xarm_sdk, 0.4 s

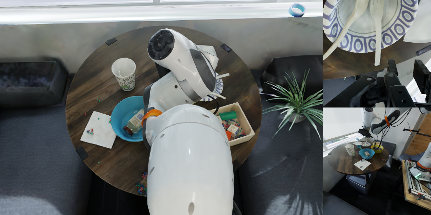R 772 -154 145, 43 -43 -80, 90 29 32, 26. Camera 275 -13 796, 46 1 -89, 1 -100 0
arm.set_servo_cartesian([772.1, -153.6, 145.3, 158.0, 30.8, 96.4])
arm.set_gripper_position(254)

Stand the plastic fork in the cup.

arm.set_servo_cartesian([776.8, -201.5, 130.8, 158.4, 21.2, 98.3])
arm.set_gripper_position(250)
